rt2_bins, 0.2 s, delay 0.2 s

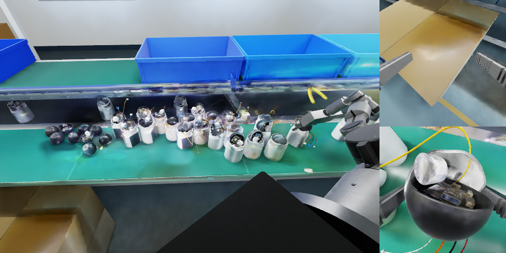R 380 -957 106, 40 -14 -90, -35 -94 -1, 85. L 591 400 -43, 74 2 -67, -1 -100 -4, 92. Base. Head -35 41. Camera 130 -32 760, 62 -44 -65, -58 -81 0

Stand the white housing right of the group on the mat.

0 128 127 128 127 128 128 0 128 128 128 128 128 128 0 128 128 128 128 128
